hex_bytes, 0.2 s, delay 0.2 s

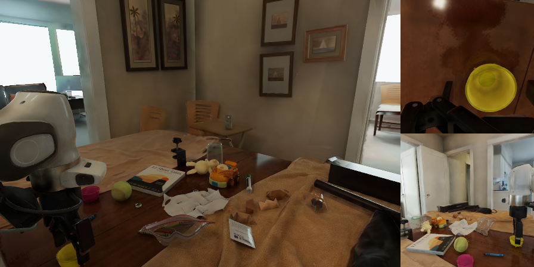R -279 386 430, 0 100 0, -83 0 55, 89. Camera 415, 0 26 96, 100 1 0

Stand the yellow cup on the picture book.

80B7FD8007F08077F0725
